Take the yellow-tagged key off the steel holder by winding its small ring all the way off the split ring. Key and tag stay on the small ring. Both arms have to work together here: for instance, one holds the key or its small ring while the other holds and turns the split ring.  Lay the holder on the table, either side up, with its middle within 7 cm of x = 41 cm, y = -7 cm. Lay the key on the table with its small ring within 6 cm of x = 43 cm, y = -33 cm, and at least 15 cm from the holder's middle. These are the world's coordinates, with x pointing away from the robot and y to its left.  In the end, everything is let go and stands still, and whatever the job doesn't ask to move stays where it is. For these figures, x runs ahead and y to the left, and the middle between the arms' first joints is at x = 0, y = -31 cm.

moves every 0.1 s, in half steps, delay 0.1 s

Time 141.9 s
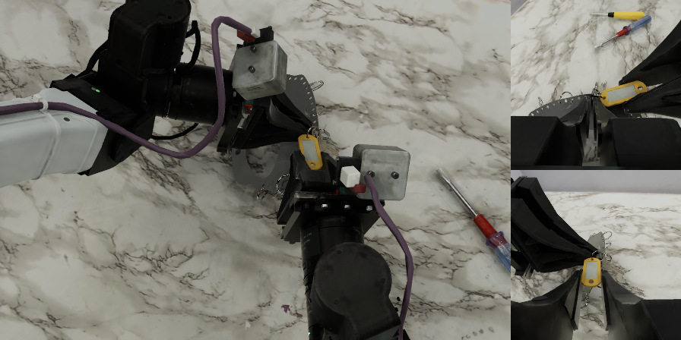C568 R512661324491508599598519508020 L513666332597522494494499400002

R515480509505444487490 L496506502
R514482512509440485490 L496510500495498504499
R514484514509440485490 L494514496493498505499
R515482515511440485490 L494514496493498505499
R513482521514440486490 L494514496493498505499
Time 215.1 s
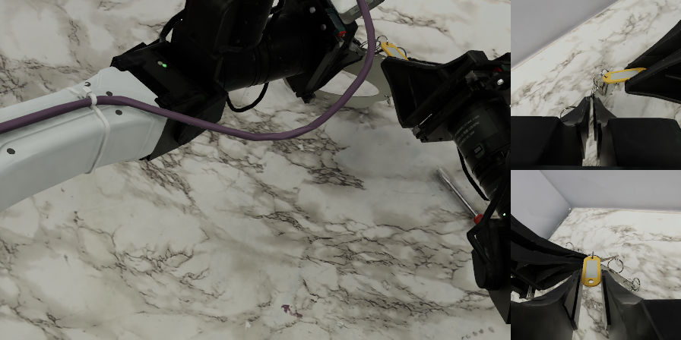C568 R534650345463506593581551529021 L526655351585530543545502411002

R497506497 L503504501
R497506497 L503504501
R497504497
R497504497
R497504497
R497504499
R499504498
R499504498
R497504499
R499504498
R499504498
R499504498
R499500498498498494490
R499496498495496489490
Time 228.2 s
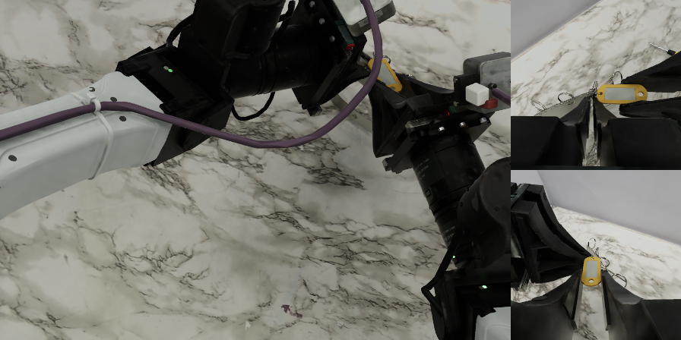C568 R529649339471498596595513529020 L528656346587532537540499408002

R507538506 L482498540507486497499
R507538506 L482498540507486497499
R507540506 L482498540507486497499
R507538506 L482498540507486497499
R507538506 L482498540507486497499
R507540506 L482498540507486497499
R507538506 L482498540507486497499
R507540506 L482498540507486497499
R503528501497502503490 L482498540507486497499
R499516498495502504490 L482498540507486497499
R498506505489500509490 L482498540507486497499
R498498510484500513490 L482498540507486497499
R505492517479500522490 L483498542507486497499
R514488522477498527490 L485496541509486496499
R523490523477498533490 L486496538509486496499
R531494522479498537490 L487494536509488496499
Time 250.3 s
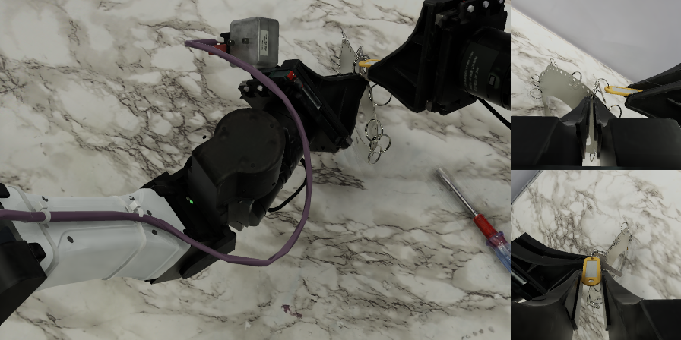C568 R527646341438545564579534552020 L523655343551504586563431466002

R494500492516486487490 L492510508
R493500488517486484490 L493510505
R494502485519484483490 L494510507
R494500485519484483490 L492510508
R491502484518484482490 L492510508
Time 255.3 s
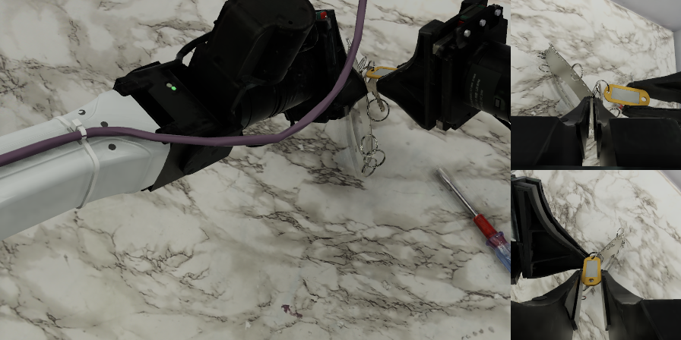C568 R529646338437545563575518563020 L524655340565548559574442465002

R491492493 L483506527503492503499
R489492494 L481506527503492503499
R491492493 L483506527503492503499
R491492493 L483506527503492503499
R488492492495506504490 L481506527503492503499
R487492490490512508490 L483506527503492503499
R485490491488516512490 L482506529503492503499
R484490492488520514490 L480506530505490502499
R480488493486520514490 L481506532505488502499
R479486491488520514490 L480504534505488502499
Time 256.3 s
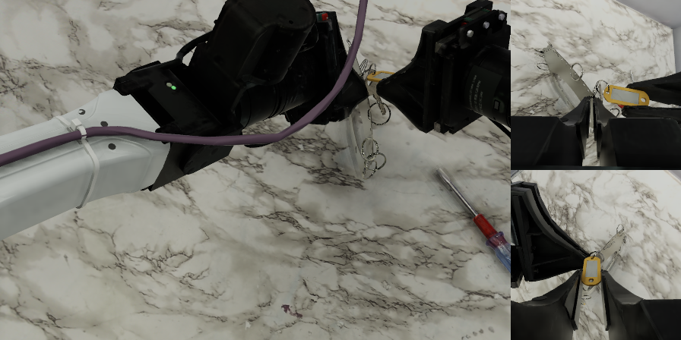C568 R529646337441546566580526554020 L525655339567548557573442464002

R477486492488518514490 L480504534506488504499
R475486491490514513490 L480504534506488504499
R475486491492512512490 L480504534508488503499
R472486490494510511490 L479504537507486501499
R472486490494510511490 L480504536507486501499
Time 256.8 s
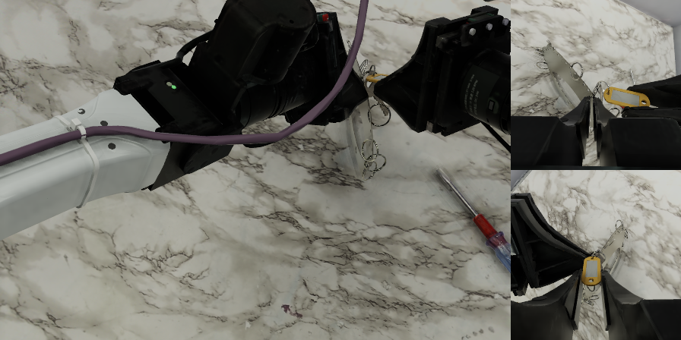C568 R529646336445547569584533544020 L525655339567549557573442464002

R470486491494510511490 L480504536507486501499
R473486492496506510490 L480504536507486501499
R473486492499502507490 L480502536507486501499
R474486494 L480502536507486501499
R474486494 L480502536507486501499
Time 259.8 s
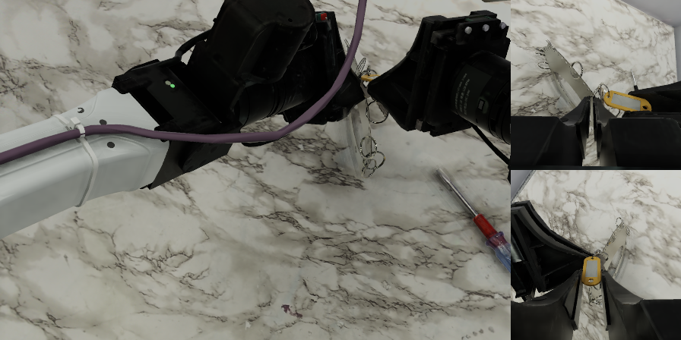C568 R528646336449548571586536537020 L524656340566549557573442465002

R464490508504494505490 L483502533507488501499
R464490508504494505490 L483502533507488501499
R464490508504494505490 L483502533507488501499
R466490508504494505490 L483502533507488501499
R464490508504494505490 L483502533507488501499
R464490508504494505490 L483502533507488501499
R464490508504494505490 L483502533507488501499
R464490508504494505490 L483502533507488501499
R464490508504494505490 L484502535507488501499
R468488507504494505490 L483502533507488501499
R472486505504494505490 L483502533507488501499
R474486506503494503490 L483502533507488501499
R478484505503494503490 L483502533507488501499
R480482504503494503490 L483502533507488501499
R484482502504494505490 L483502533507488501499
R484480504504494505490 L483502533507488501499
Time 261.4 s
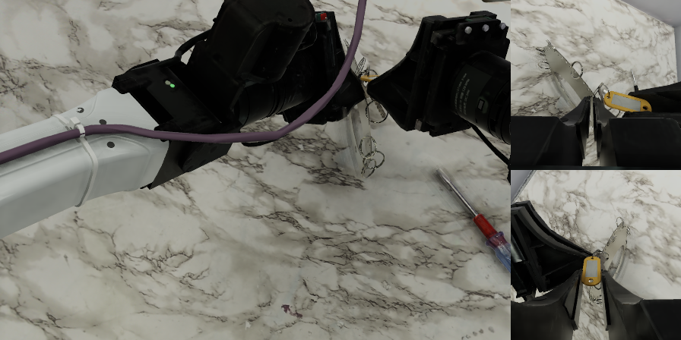C568 R528646336449548571586537537020 L524656340566549557573442465002

R487478505504494505490 L483502533507488501499
R488476507504494505490 L483502533507488501499
R489476509504494505490 L483502533507488501499
R489474509506492504490 L483502533507488501499
R489474511506492504490 L482502536507486501499
R488474514506492504490 L482502536509486501499
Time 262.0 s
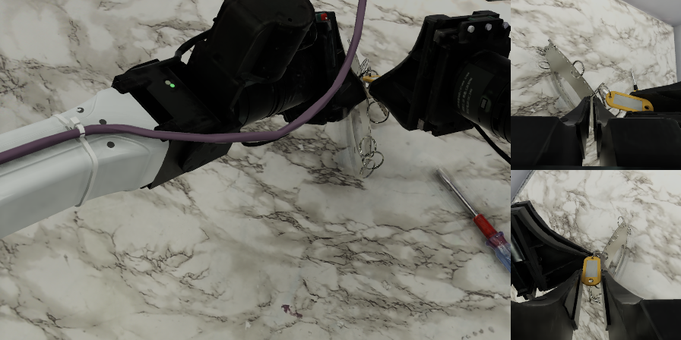C568 R528645336449549571586537536020 L524656339567549556573442464002

R488476514508492503490 L482502536507486501499
R488478514508492503490 L482504536507486501499
R495490519509498501490 L494492522507494497500
R507512527507506495490 L536458483509510485500
R514526533505508491490 L560436466511520480500
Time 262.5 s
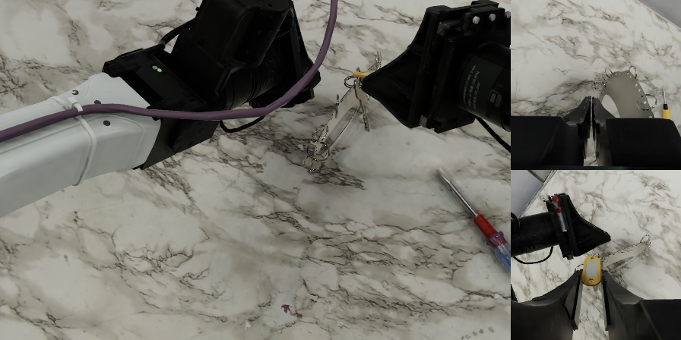C568 R525638333441545567580541543020 L514665349551556565584450477000

R515530535503510492490 L557436470510518478500
R514530533503510492490 L541438485510514478500
R512534530501508493490 L523442499508508482500
R510536520500506494490 L510454504507504486500
R506526510498504494490 L503472503503502492500
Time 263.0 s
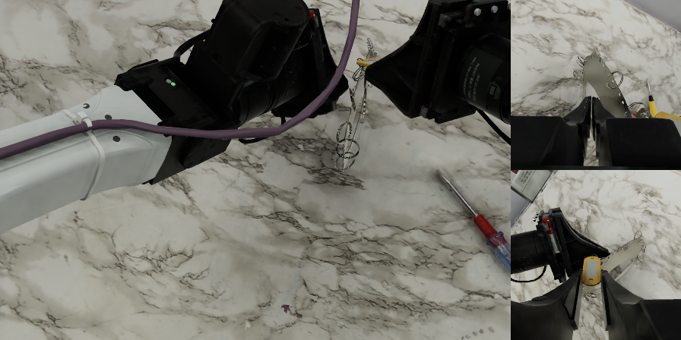C568 R526641337445545570583539541020 L521658345560549563577445468000

R502508504 L500490504
L497506503
R497496497 L497510503
R498496496 L496510502
R499496498 L496510502
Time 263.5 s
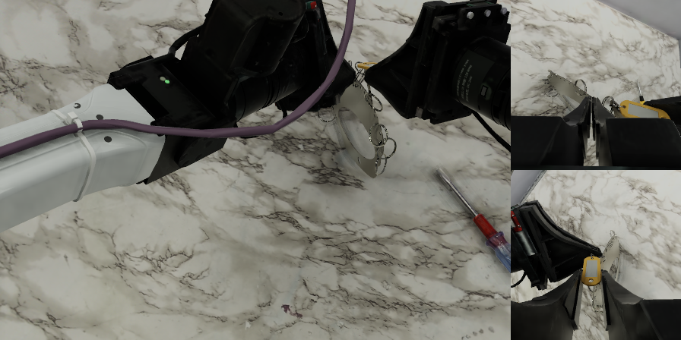C568 R527643338446546571584537539020 L522655344562546563576444467000

R499496498 L496510502
R499496498 L496510502
R499496498 L496510502
R499496498 L498508501
R499496498 L498508501
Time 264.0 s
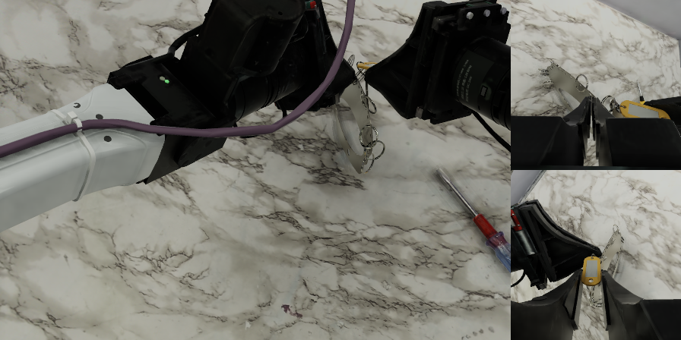C568 R527643338446546571584537539020 L522656345562547563576444467000

R499496498 L500508500
R499496498 L500506500
R499496498 L501504502
R499496498 L503504501
R499496498 L503504501
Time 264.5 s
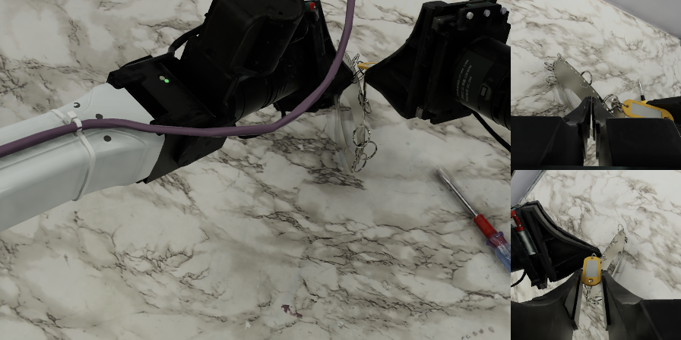C568 R527643338446546571584537539020 L521656344562547563576444467000

R499496498 L501506502
R499496498 L500506500
R499496498 L500506500
R499496498
R499498498
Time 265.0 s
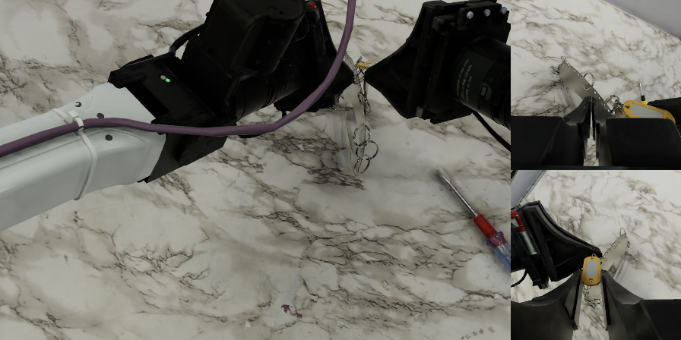C568 R527642338446546571584537540020 L521656345562548563576444467000

hold
hold
hold
hold
hold
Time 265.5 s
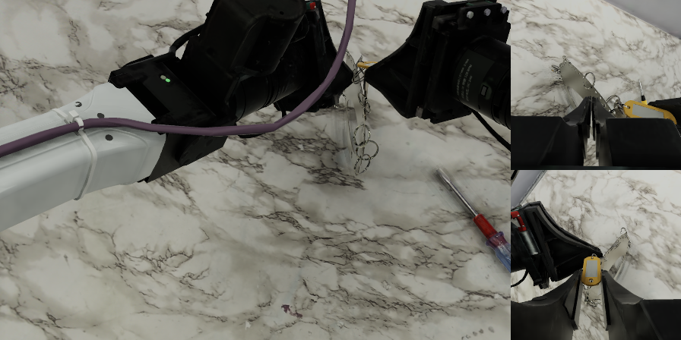C568 R526642338446546571584537540020 L521656345562548563576444467000

hold
hold
hold
hold
hold
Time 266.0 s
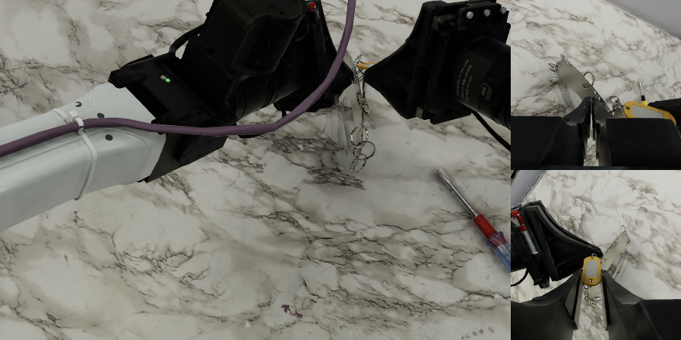C568 R526642338446546570584537540020 L521656345562548563576444467000

hold
hold
hold
hold
hold
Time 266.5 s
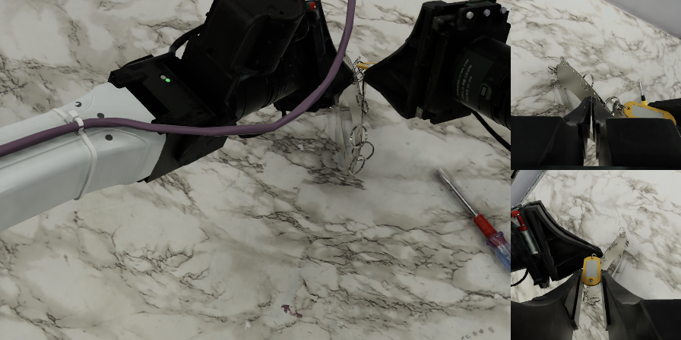C568 R526642338446546570584537540020 L521656345562548563576444467000

hold
hold
hold
hold
hold
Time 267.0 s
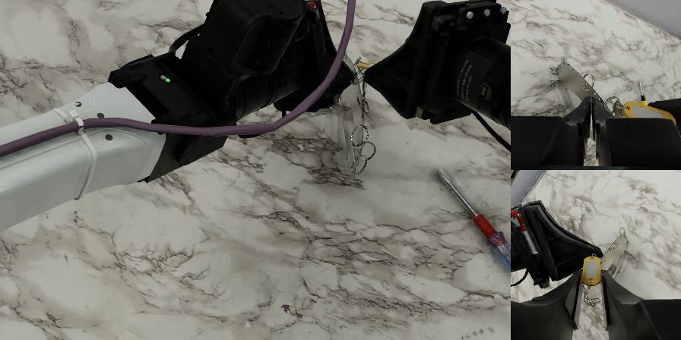C568 R526642338446546570584537540020 L521656345562548563576444467000

hold
hold
hold
hold
hold
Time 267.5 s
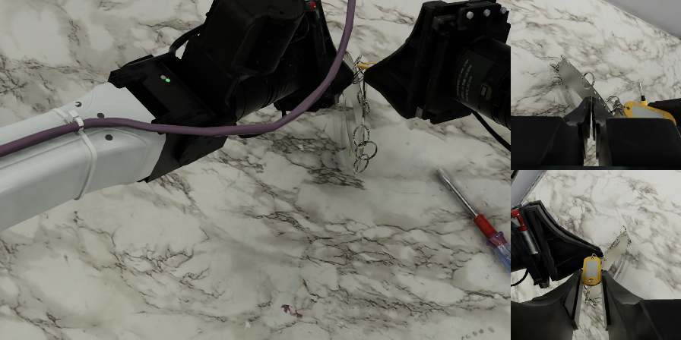C568 R526642338446546570584537540020 L521656345562548563576444467000

hold
hold
hold
hold
hold
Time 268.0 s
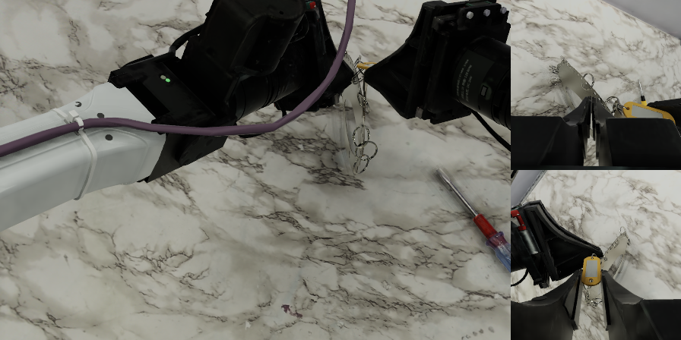C568 R526642337446546571584537540020 L521657345562548563576444468000

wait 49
L491488489500500496514
L479478476500498494512
L480470474500496480511
L488444477505496465500
L501424487510494452500
L508424494512494445500
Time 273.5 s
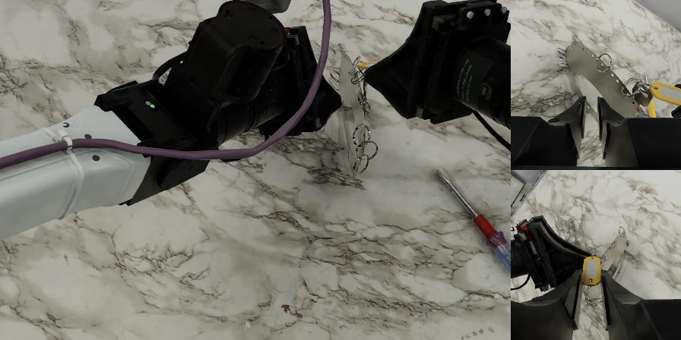C568 R526642337446546571584537540020 L517661339563546563573437472013

L512428497511494443500
L512430497511494443500
L514426496510494442500
L514420496512494441500
L513422495512494441500
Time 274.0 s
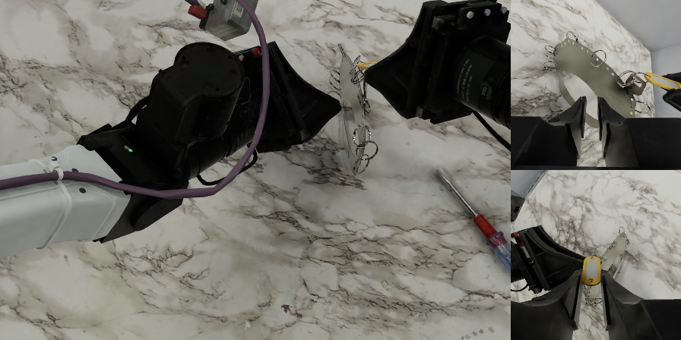C568 R526642337446546571584537540021 L517659338569528567555420476013

L512428493510494442500
L510438494509494444500
L508450494507494445500
L508460492506494448500
L507462491506494448500
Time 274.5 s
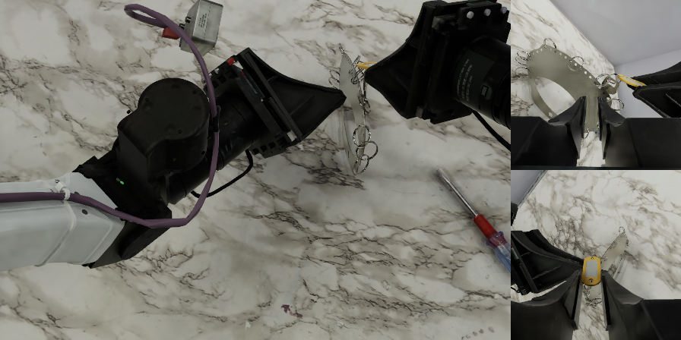C568 R526642337446546571584537540021 L517655337572508569534409476013

L509460490507494460500
L508458492507496471500
L507458495508498482500
L504466498505498487500
L504478498503498492500
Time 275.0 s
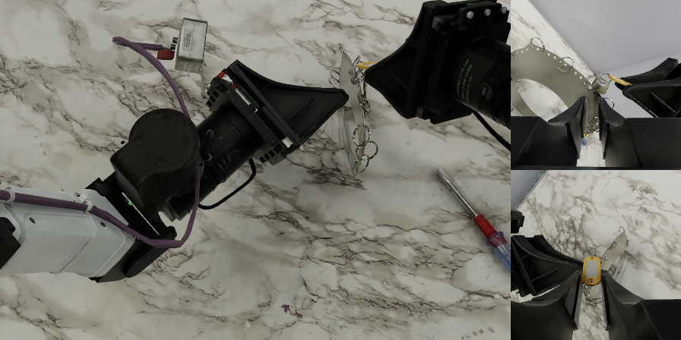C568 R526642337446546571584537540021 L518652336571496571519405475013

L504484498502498495500
L506486498
L505490496
L504492498
L501492502
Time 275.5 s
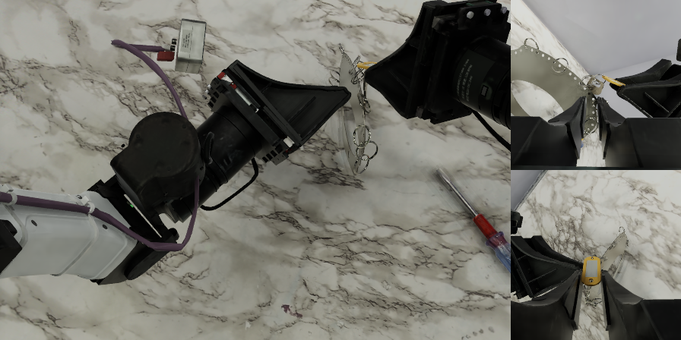C568 R526642337446546571584537540021 L518651336570495571518405475013

L501492502
L501492502
L501492502
L501494502
L501494502
L501494502
L501494502
L501494502
L500494500
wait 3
R500496500 L497494497
R500492500 L491492495
R500486500 L489488494
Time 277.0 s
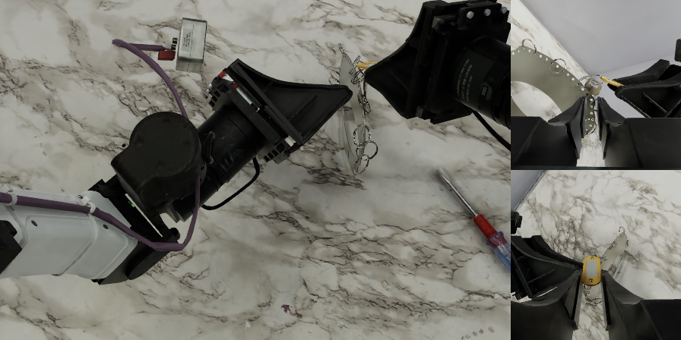C568 R526642337446546570584537540021 L518650336570494571517405474013

R500482500 L487492490
R500476500 L485500489
R502468504 L482512488496500506500
R500462506 L482518488494500507500
R500458506 L482520488495500509500
